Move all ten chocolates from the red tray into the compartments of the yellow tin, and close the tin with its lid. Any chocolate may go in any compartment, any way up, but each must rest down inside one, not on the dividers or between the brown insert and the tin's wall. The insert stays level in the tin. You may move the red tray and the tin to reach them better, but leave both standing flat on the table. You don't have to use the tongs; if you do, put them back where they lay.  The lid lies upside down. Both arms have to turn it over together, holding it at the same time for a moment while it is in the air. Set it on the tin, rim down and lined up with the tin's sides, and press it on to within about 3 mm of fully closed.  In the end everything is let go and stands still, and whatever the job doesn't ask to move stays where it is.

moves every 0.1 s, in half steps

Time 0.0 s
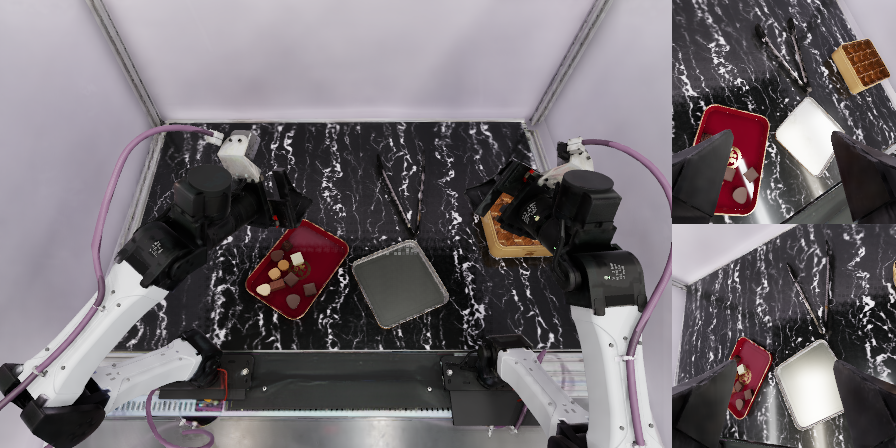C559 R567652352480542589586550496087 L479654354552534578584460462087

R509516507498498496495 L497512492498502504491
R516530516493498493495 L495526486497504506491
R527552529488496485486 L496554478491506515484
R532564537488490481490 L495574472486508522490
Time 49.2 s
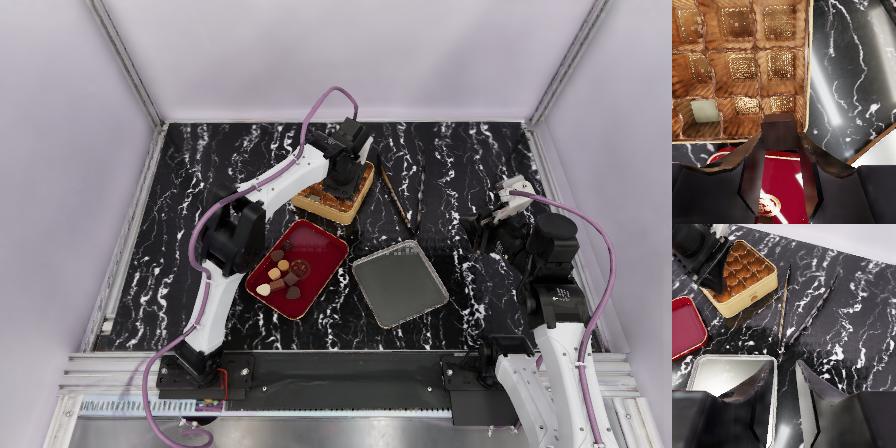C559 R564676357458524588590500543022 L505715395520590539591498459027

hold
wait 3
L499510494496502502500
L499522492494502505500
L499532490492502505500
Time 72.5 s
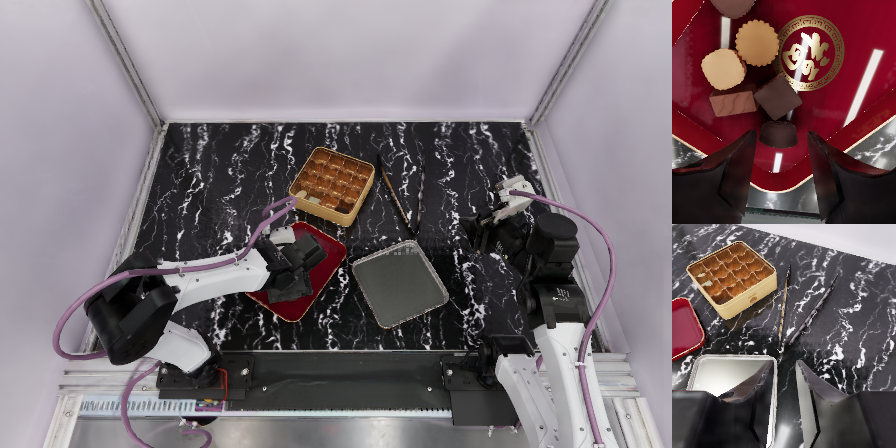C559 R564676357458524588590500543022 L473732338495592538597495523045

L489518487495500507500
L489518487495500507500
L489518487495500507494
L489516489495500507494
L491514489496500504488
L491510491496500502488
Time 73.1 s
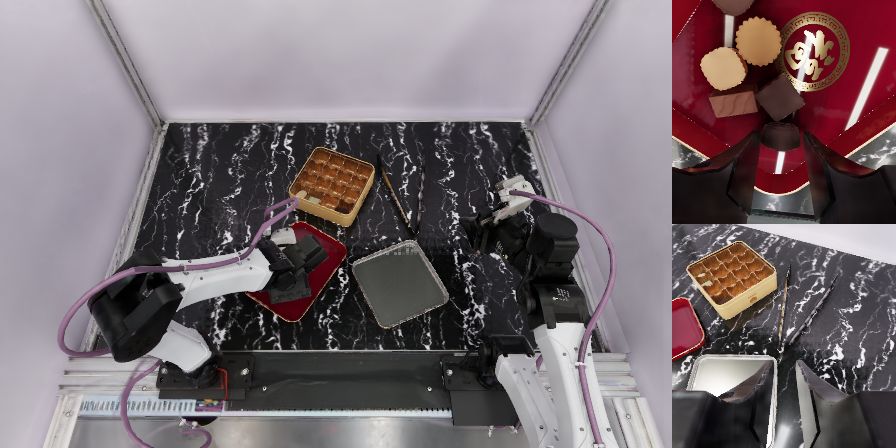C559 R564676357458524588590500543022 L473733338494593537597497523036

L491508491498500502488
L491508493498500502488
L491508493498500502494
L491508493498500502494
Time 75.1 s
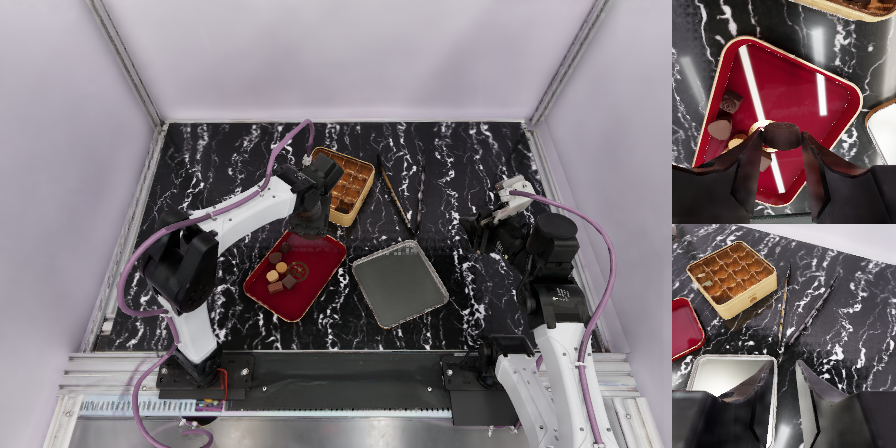C559 R564676357458524588590500543022 L485715371503593536599502485033

L550472614513534489500
L548472612513532489500
L545476604511532489500
L537480591511528491500
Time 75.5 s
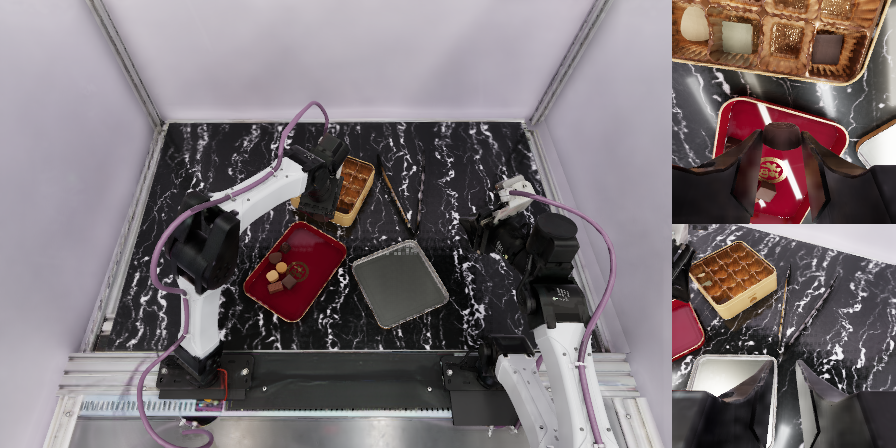C559 R564676357458524588590500543022 L490716384509593537596501473033

L532482577511526491500
L527480566509522491500
L524478560509518491500
L519474552509514491500
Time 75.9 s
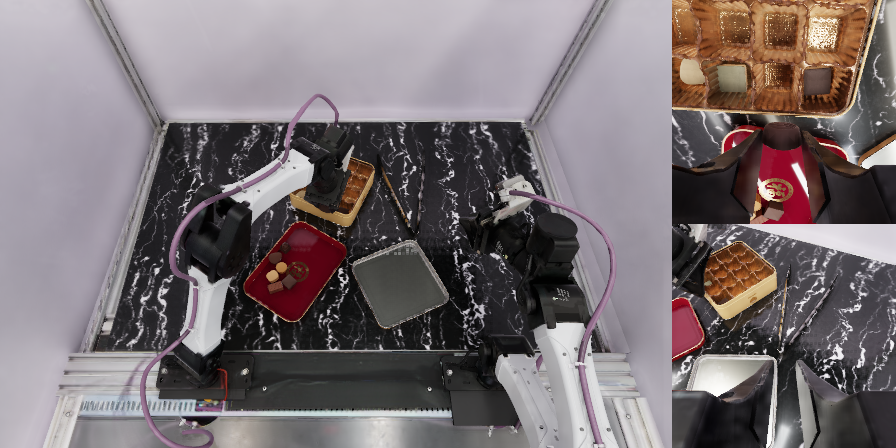C559 R564676357458524588590500543022 L494717391512592537594501466033

L515476545509512491500
L512478539507510491500
L512478541507510491500
L512480543507510491500
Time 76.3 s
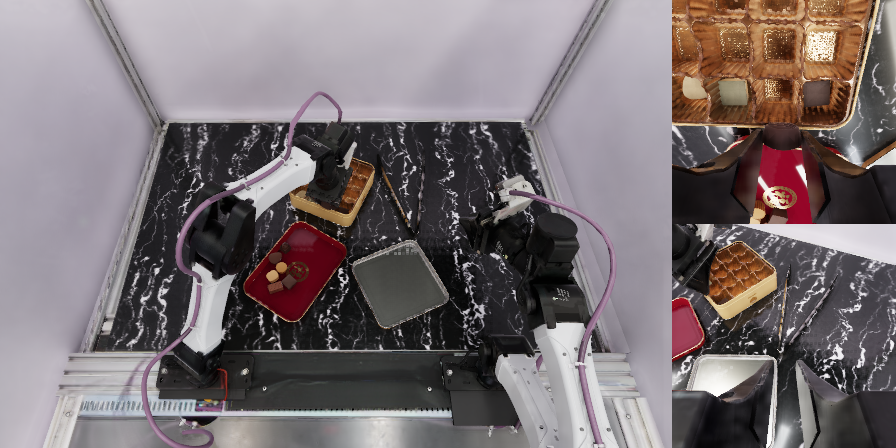C559 R564676357458524588590500543022 L495718394513592537593501463033

L512480543507510491500
L512478539507510491500
L509476533507508491500
L507474527507506491500
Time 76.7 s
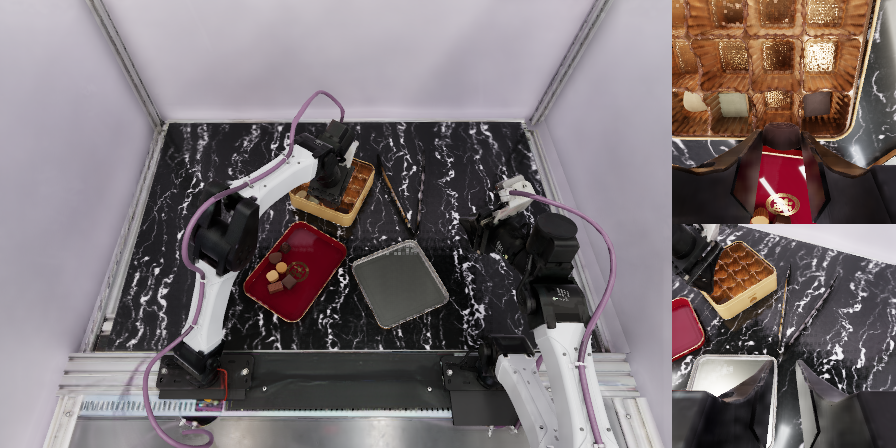C559 R564676357458524588590500543022 L495719396514592537592501461033

L507472525507506491500
L507472525507504491500
L507472525507504491500
L504474524507504493500
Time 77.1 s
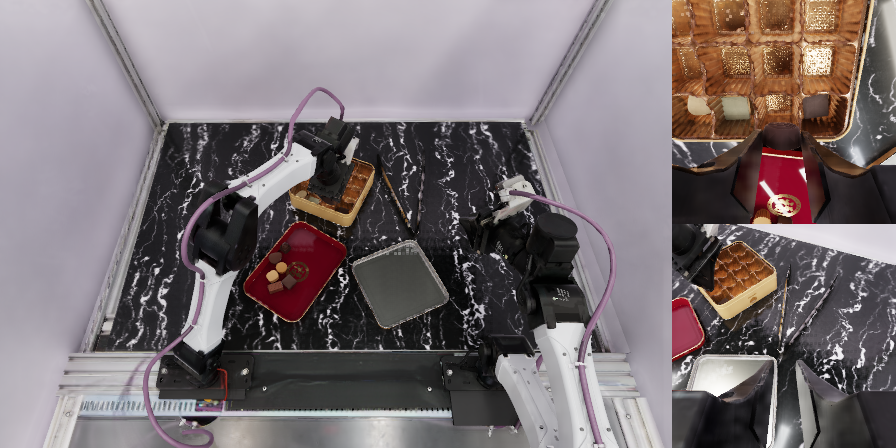C559 R564676357458524588590500543022 L496717397517591538592500460033

L504484516506502495500
L505494508
L506498503
L504498502
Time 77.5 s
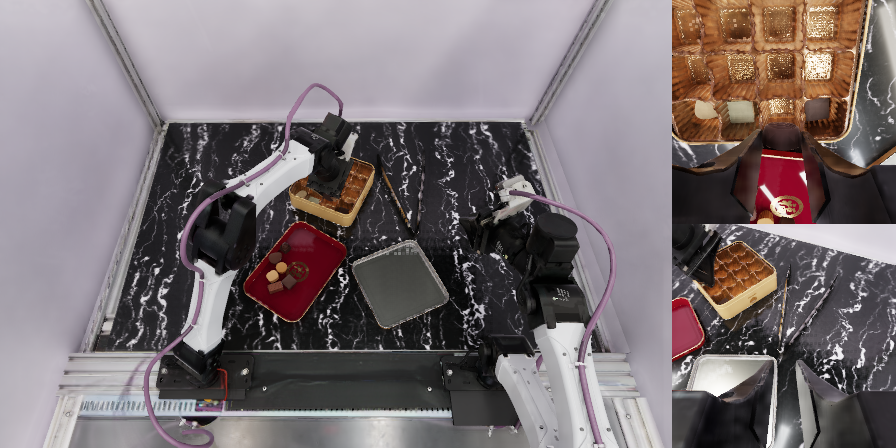C559 R564676357458524588590500543022 L496716398518591539591499459033

L504498504
L504498504
L504498502
L504498502
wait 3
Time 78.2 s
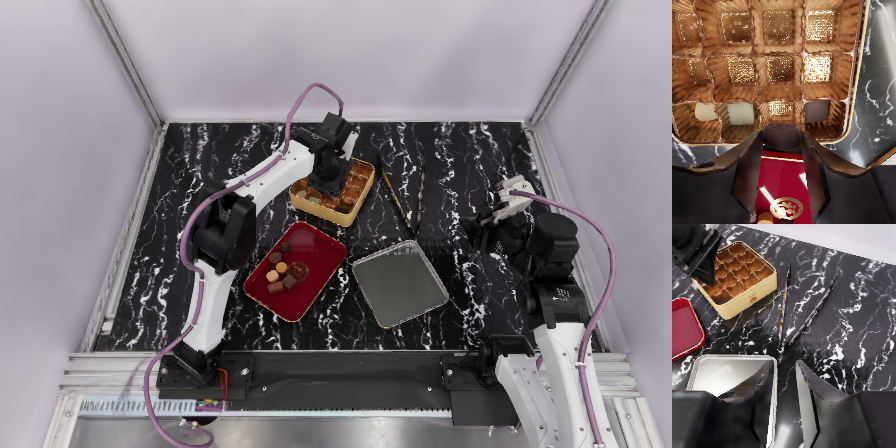C559 R564676357458524588590500543022 L496716399518590539591499459033

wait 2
L500510496496500500500
L499520494494500503500
L499530494492500505500
L499538492490500505500
L497540494490500505500
L497536492492500505500
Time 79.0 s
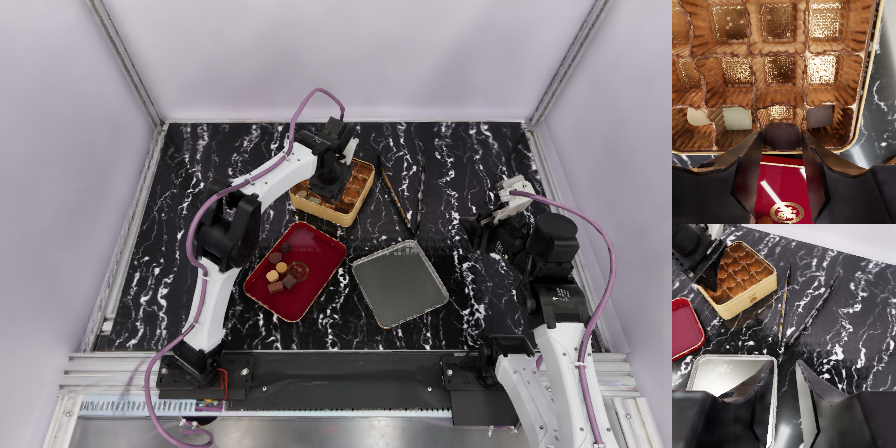C559 R564676357458524588590500543022 L496721399516592536591500459033

L497524494494500503500
L498514496
L498512496
L498510496
L497510494
L497510494
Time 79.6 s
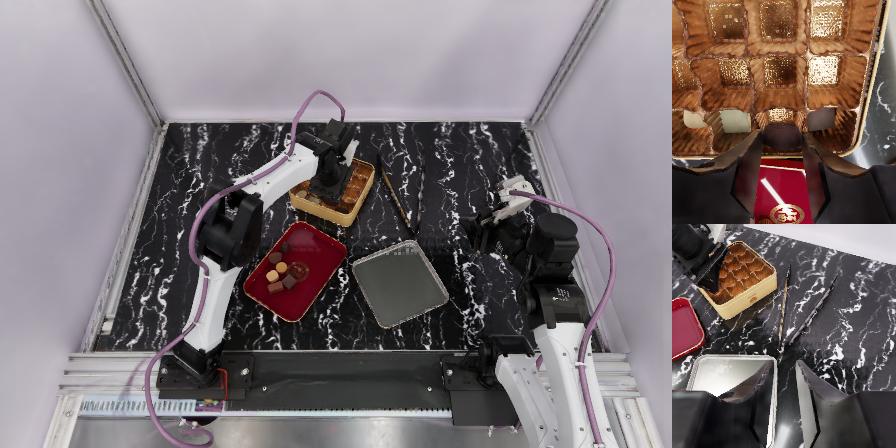C559 R564676357458524588590500543022 L496722399516592535591500459033

L499510494496500502514
L497508494496500502505
L498508496
L498502496498500500495
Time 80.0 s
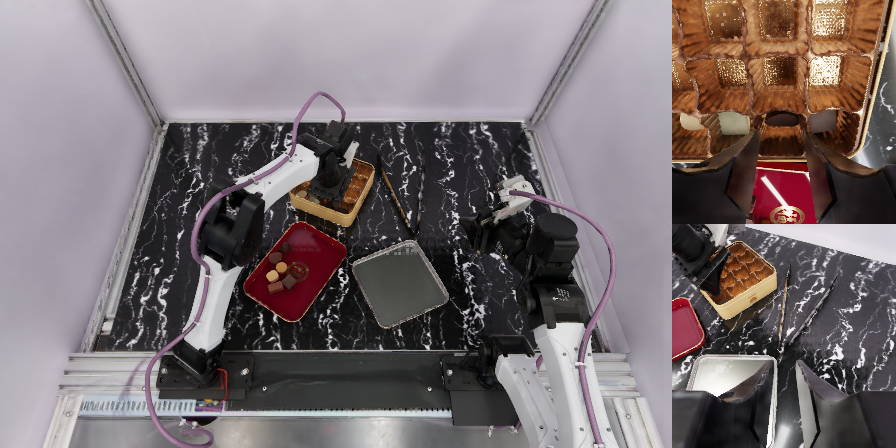C559 R564676357458524588590500543022 L496723398515593534591500459039

L498498496
L500496496
L500496496
L500468498502500500500
L500438500504500498500
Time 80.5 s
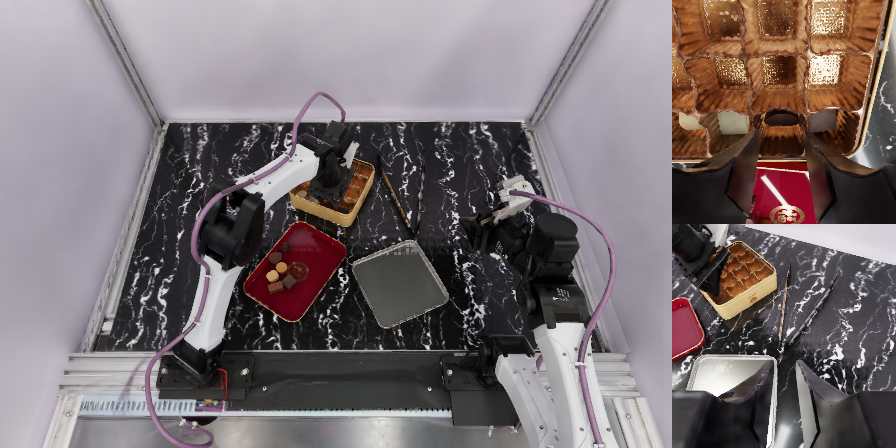C559 R564676357458524588590500543022 L496723398515593534591500459039

L490408477508504495500
L479384454513508493500
L466408425513512493500
L458440408512514495500
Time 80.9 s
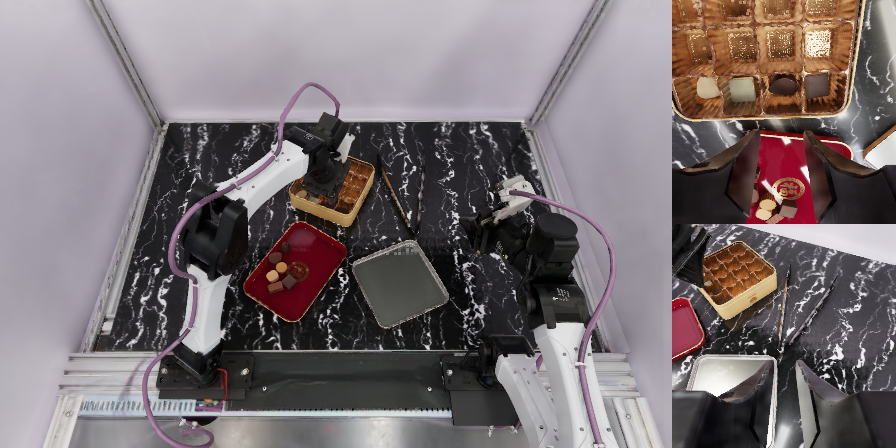C559 R564676357458524588590500543022 L492711392518591537590499457039

L462482407510518497500
L482506438508516497500
L486516441508516497494
L486508443512516495494
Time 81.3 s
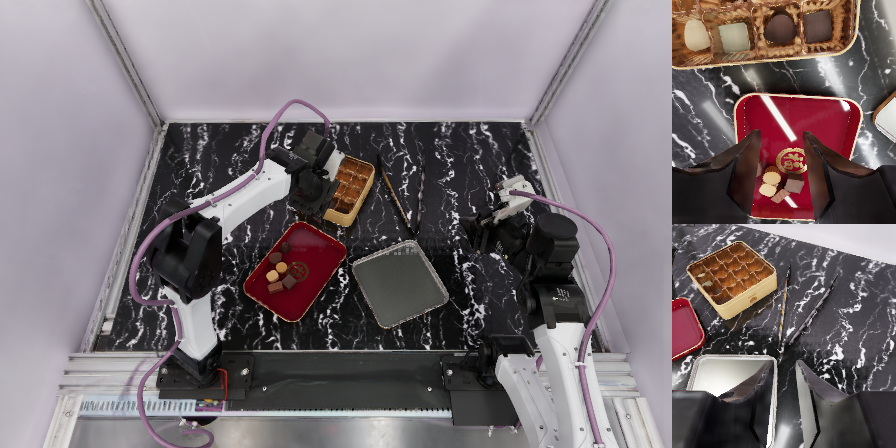C559 R564676357458524588590500543022 L486712379520591536588500452035

L479506428514518495493
L486492445513516493500
L489494449515516490500
L486504445513518493500
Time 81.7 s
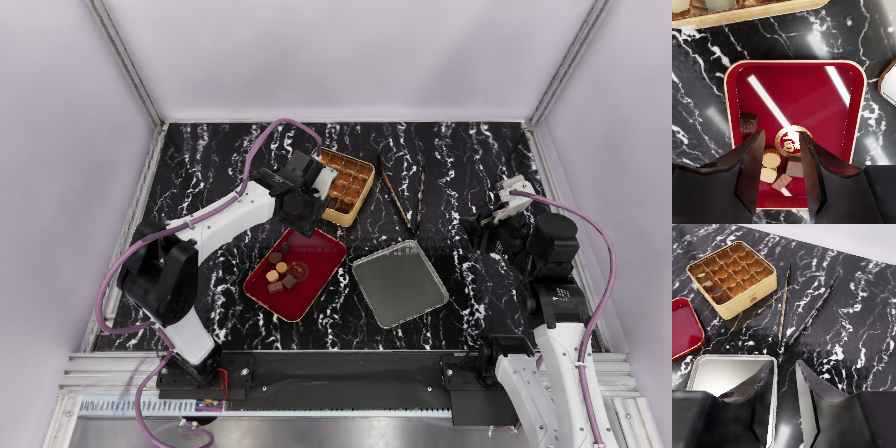C559 R564676357458524588590500543022 L482713369524590537585500447031

L476520426512518495500
L484514439510516495500
L489516449512516495506
L492522459511516493506
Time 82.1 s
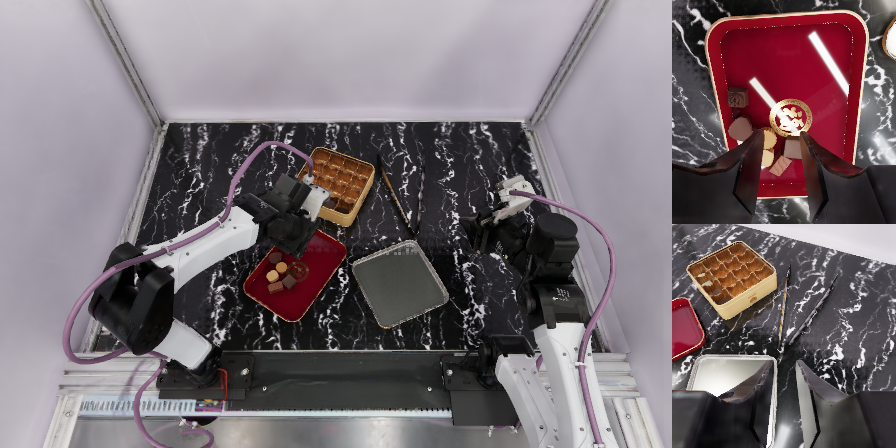C559 R564676357458524588590500543022 L477716359527589538582500442034

L487532453510516495505
L490530457508514495500
L497518472510512495500
L502516480510512495500
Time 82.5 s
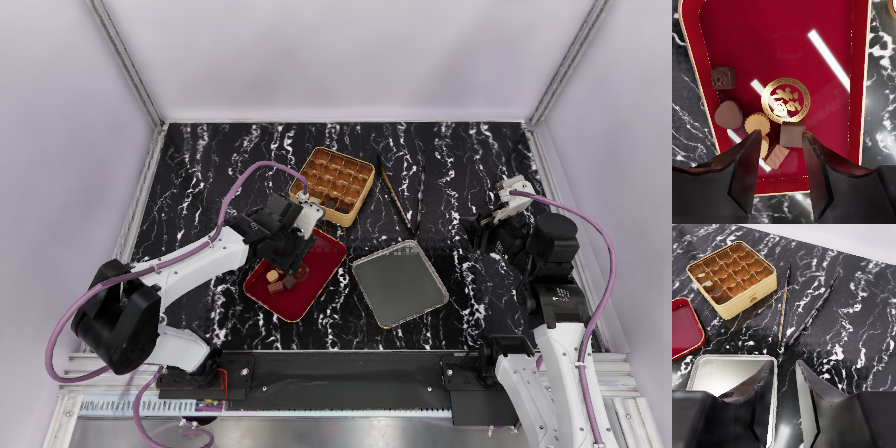C559 R564676357458524588590500543022 L474720352529588538579500439036

L502518484508510495500
L500518482508510497500
L500518484506508497500
L501516486506508497500
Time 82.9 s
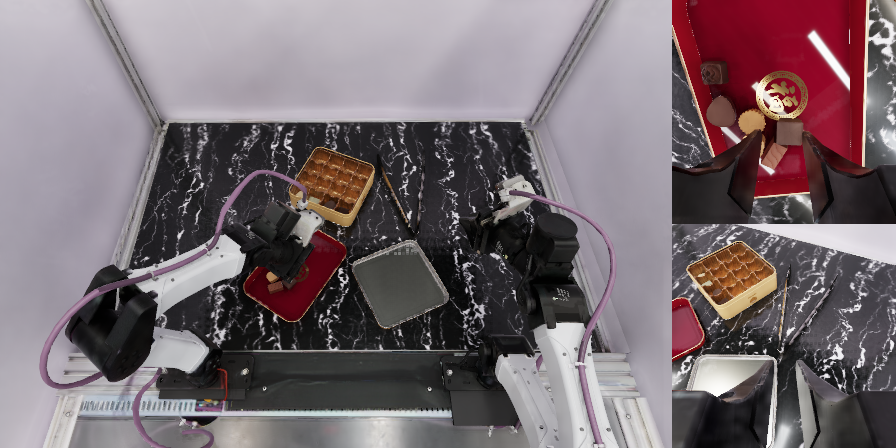C559 R564676357458524588590500543022 L474723350531587538577501437036

L501512488506508497500
L501514490504506498500
L501516492502506500500
L503514494
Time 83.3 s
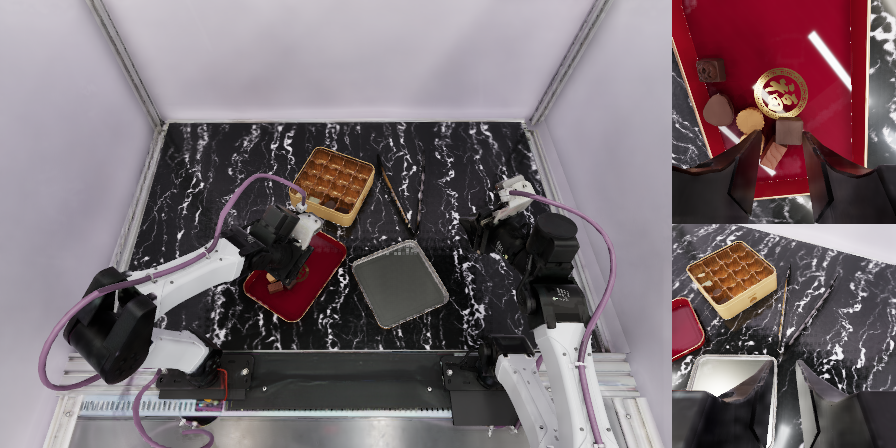C559 R564676357458524588590500543022 L473724349531587538577501436036

L503512494
L501512492
L501514492
L501514492
L501514492
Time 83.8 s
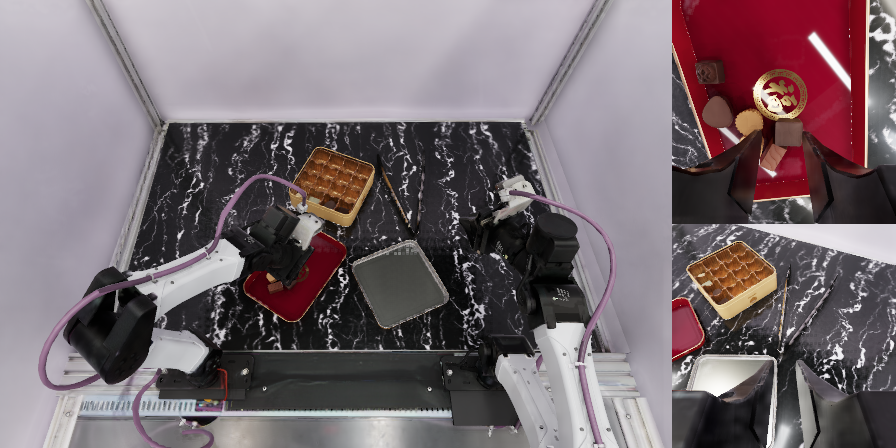C559 R564676357458524588590500543022 L473725349531587538576501435036

L501510494
L502504498
hold
hold
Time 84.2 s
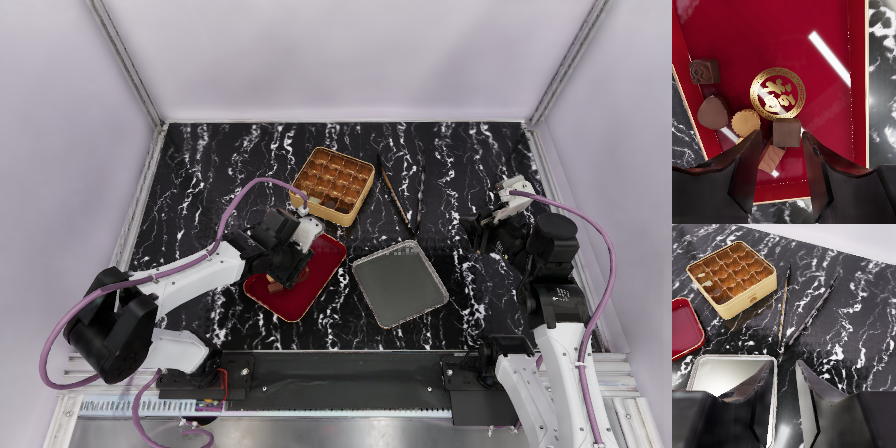C559 R564676357458524588590500543022 L474725349532587538575501434036

hold
hold
L506496499500502500500
L514492499502504498500
L512504495496504502500
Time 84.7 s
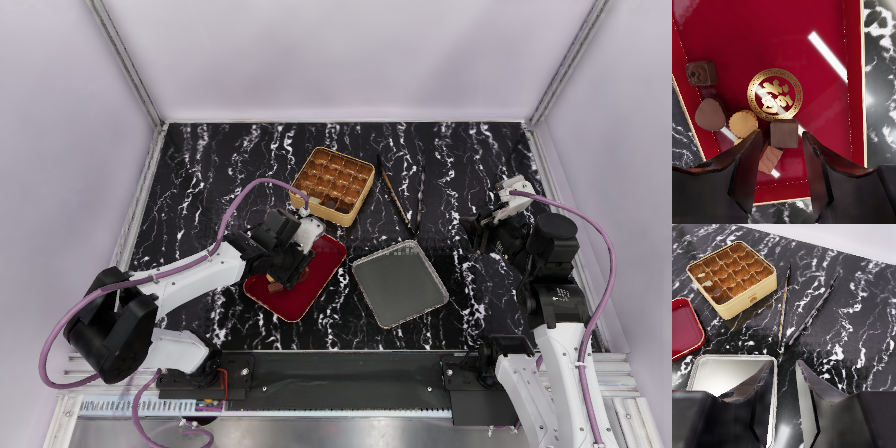C559 R564676357458524588590500543022 L474725348532587538574501433036

L506516495492502505500
L498526496491500507500
L496528496489500509500
L498520498493498507500
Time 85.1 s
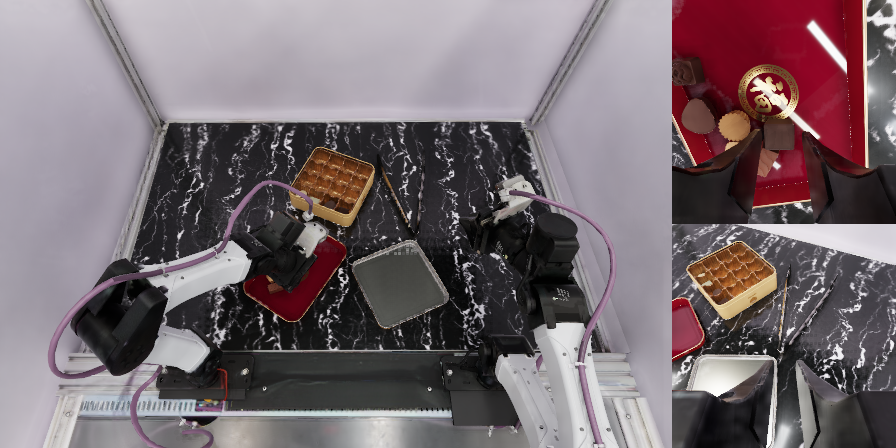C559 R564676357458524588590500543022 L474729347530589534574501432036

L498518500492498505500
L498514500494498505500
L498516500492498505500
L498516500492498505500
